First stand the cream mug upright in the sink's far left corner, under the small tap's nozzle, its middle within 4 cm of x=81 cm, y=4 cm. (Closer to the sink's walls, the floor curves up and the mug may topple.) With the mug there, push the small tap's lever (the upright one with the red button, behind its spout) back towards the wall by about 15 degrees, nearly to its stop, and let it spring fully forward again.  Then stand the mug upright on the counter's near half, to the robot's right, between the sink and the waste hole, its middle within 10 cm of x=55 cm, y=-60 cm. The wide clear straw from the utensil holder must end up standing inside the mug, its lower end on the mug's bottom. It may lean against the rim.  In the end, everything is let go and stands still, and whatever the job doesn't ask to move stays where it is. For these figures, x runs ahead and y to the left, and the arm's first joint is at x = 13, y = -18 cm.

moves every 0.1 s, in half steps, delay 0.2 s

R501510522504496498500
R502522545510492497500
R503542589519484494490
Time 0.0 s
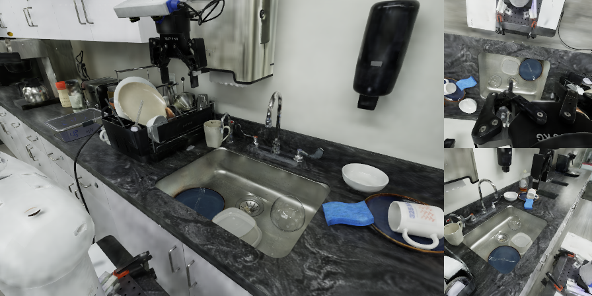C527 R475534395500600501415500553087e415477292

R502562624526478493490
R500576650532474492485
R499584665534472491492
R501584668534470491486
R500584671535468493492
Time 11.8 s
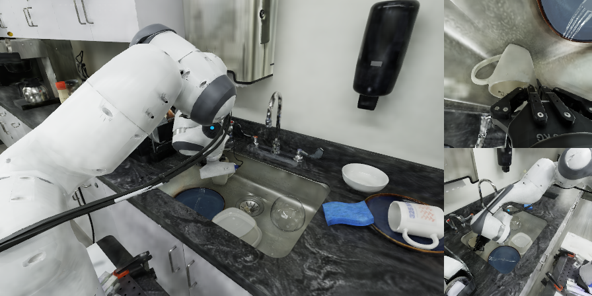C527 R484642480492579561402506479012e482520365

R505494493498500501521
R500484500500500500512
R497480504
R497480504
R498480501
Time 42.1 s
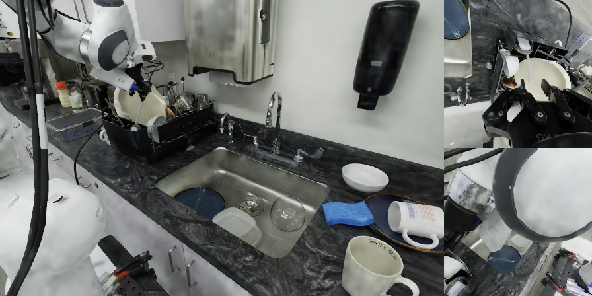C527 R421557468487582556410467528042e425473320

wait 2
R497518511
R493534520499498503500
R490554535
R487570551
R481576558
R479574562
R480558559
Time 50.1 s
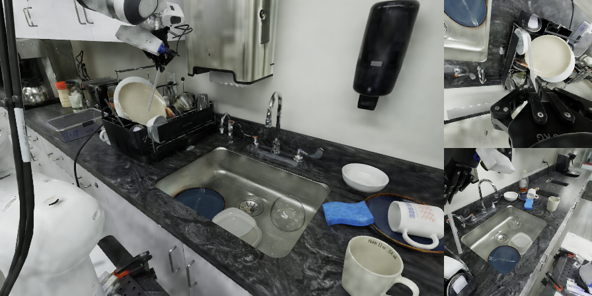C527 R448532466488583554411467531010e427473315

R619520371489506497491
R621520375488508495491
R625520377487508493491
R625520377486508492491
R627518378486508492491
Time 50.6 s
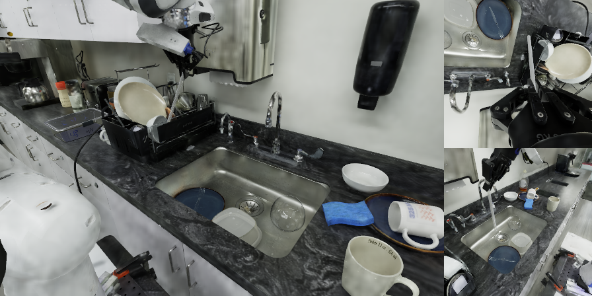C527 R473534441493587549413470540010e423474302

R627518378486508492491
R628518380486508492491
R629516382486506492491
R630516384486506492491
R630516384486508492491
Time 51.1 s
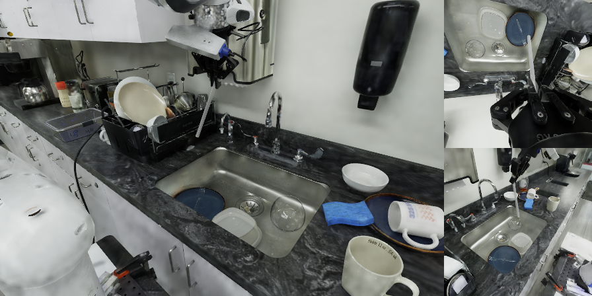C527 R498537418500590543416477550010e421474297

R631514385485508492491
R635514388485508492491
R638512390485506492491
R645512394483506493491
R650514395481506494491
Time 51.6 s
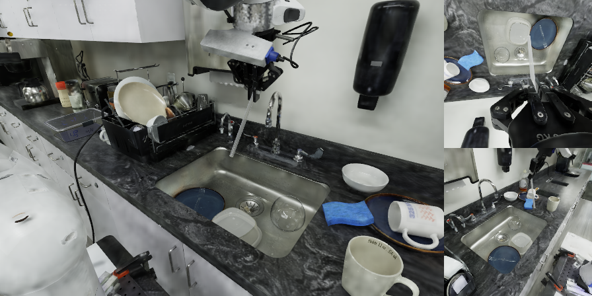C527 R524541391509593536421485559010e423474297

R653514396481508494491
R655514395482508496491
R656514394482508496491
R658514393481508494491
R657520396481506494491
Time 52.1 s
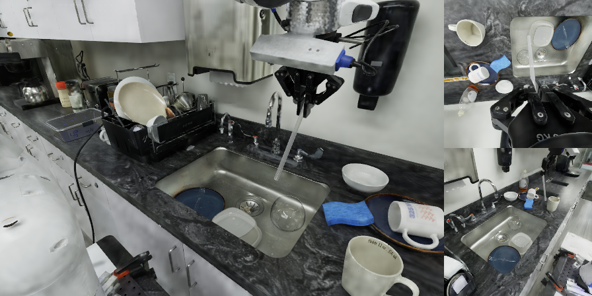C527 R547543371514595529425491566010e429473301

R653524401482504496491
R642534414485502497491
R631540426488500500491
R613542448493496499491
R602540461496496500491
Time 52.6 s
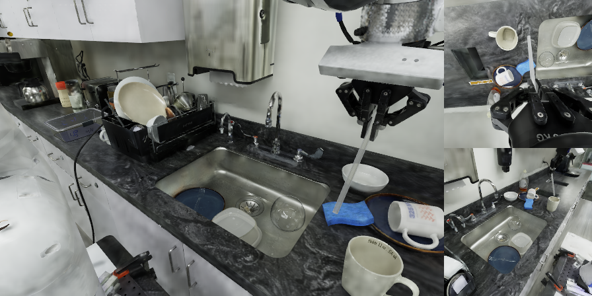C527 R572548347518596520430499571010e442474310

R582532476
R569524485
R552512499
R540504506501494497491
R531500511501494497491
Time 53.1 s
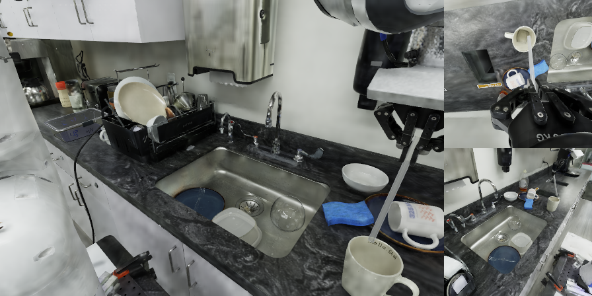C527 R583554340517597517430500572010e452476316

R526500511
R524500510
R524502510
R521502509
R517504507
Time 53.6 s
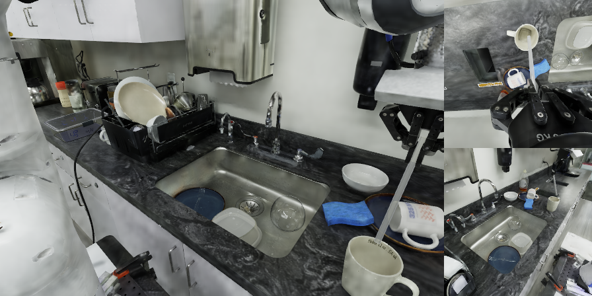C527 R584554340518597518429500571010e454476317

R509502504
R502500504
hold
R494496501
R493496499
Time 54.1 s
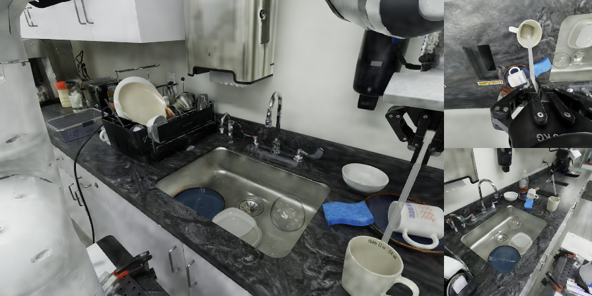C527 R587555341518597518428501570010e456477319

R493498499
R493498499
R494498501
R494498501
R494498501
R494498501
R496498500
R496498500
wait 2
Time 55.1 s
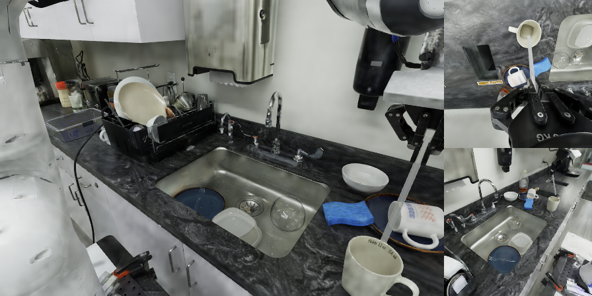C527 R587554341518597518428501570010e456477318

R497504499
R497504499
R498504501
hold
hold
hold
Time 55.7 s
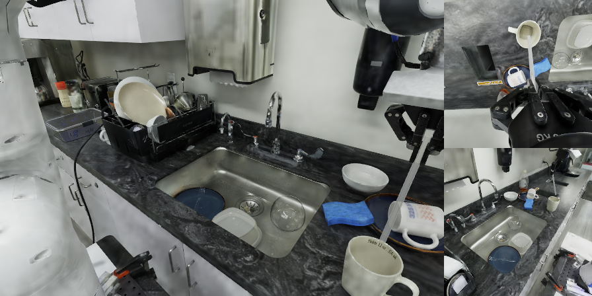C527 R586554341518597518428500570010e456477318

hold
R499522498
R497544495
R496580493
R495604491
R495616491503500496491
R499618489
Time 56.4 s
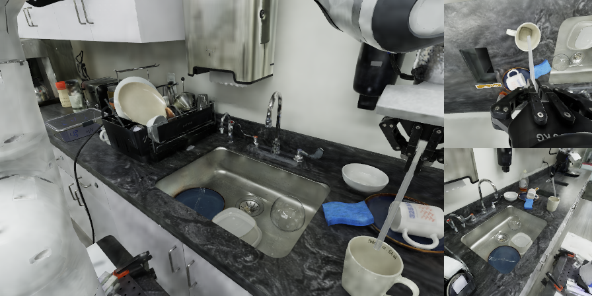C527 R584563340517597518429499570010e456477318

R503604489
R508588489
R513568491
R517554493
R518544495
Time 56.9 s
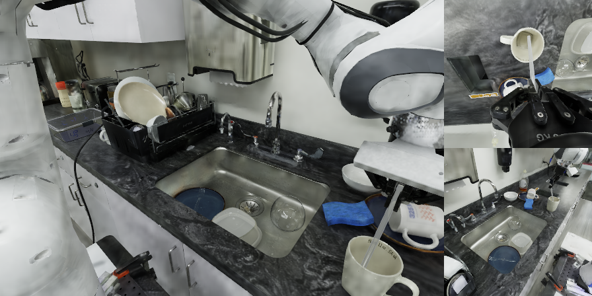C527 R581581339517597520429498570010e458478320

R519540494
R519530494
R519520494
R519512494
R520508496
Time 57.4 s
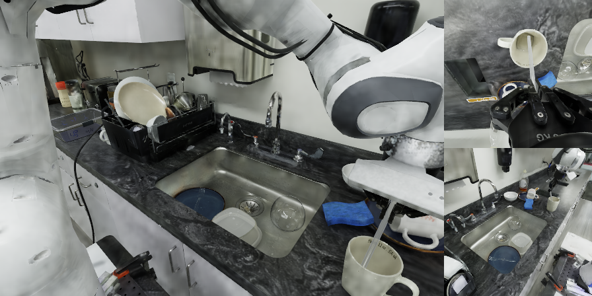C527 R581586339517597520429498570010e460479321

R520508496
R520508496
R518508495
R514508497
R511504499
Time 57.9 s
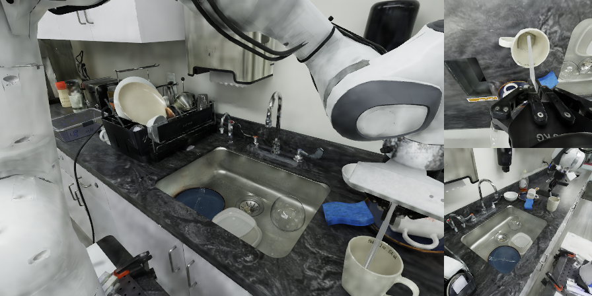C527 R582587339518596520429499570010e460479322

R509500500
R505496502
R503496501
hold
hold
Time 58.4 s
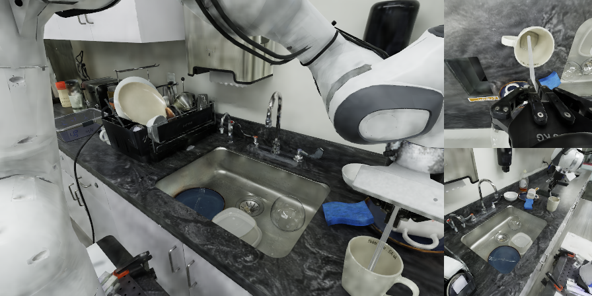C527 R584588338519596519429500570010e462480322

hold
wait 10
R498498501500500500533
R498498501500500500533
R498498501500500500531
R498498501500500500522
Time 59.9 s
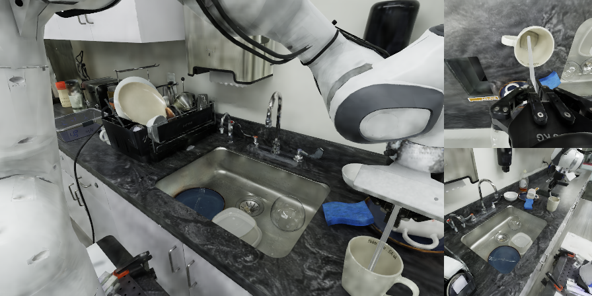C527 R584588338519596519429500570021e462480322

R498498501500500500513
hold
hold
hold
hold
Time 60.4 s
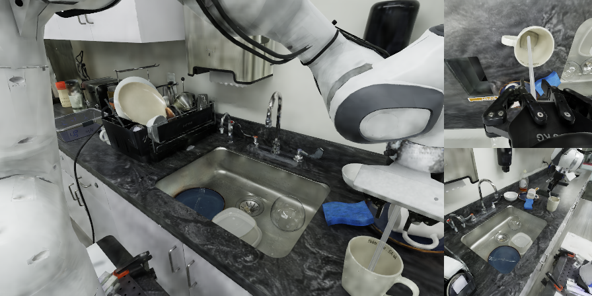C527 R584588338519596519429500570042e461480322

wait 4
R495480496
R492460493
R488424486
R483396477
R480384472
R479386470
R480404472
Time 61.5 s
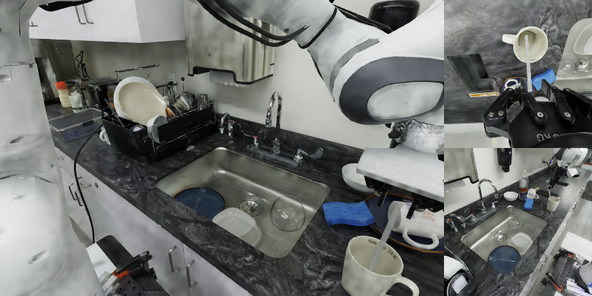C527 R582575338518596520428499569042e456477318

R484422475
R489448479
R495464482
R499484485494502501500
R504496486494502501500
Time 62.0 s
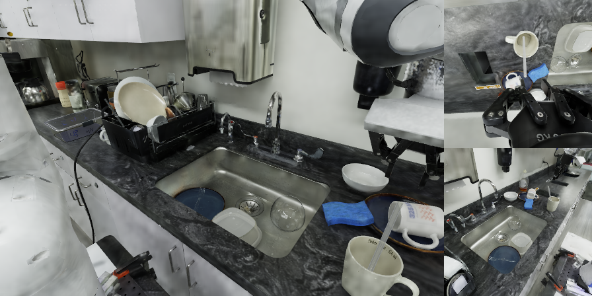C527 R578559335519596522428499569042e449475313

R505502488494502501500
R505504488494502501500
R507504487494502501500
R507504487494502501500
R506502490
R506502494
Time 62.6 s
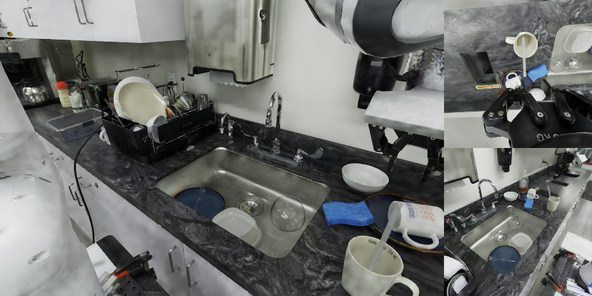C527 R578558334519596521428499569042e448475312

R506502499
R505504502
R505504502
R504504500
hold
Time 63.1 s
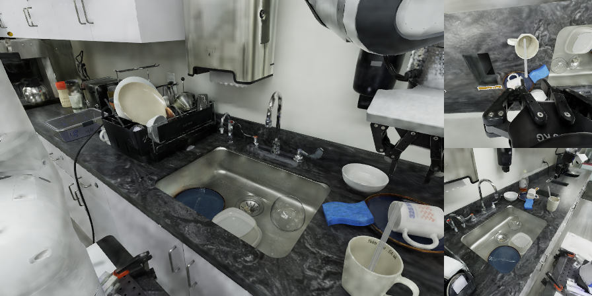C527 R578558334519596519428500570042e448475312

hold
hold
hold
hold
hold
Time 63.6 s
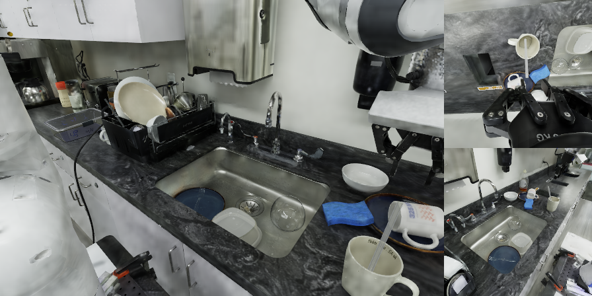C527 R579559334518596519428500570042e449475313

hold
hold
hold
hold
hold
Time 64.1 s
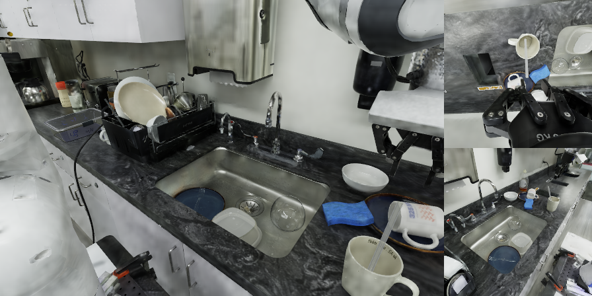C527 R579559334518596519428500570042e449475313

hold
hold
hold
hold
hold
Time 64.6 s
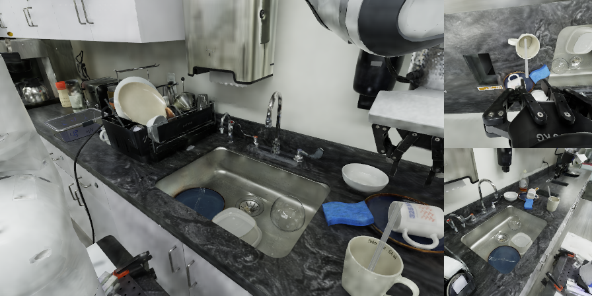C527 R579559334518596519428500570042e449475313

done
